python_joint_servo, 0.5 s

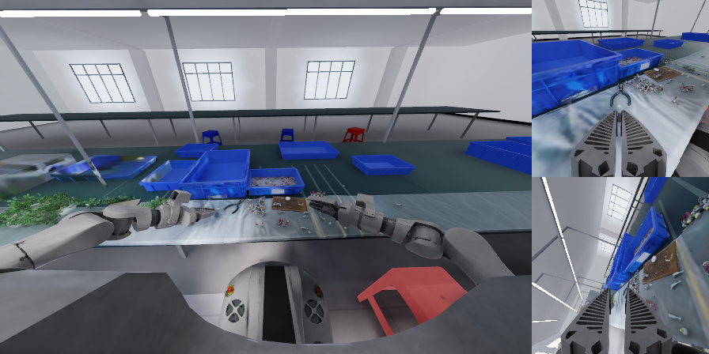R joints -101 -35 18 -104 101 -57 13, 252 -157 155, 63 77 -13, 18 -31 -93, 32. L joints 115 72 -12 -109 -58 19 -20, 287 294 68, 69 -48 -55, -56 -83 2, 8. Base. Camera -239 26 568, 86 2 -51, 1 -100 -1
right.servo_j([-1.757, -0.617, 0.312, -1.819, 1.755, -0.996, 0.221])
right.gripper.move(0.032)
left.servo_j([2.006, 1.253, -0.211, -1.909, -1.017, 0.333, -0.347])
left.gripper.move(0.008)
base.move(0.000, 0.000, 0.000)

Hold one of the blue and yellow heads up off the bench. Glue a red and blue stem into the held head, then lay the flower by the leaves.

right.gripper.move(0.034)
left.servo_j([1.955, 1.223, -0.209, -1.851, -0.965, 0.431, -0.369])
left.gripper.move(0.000)
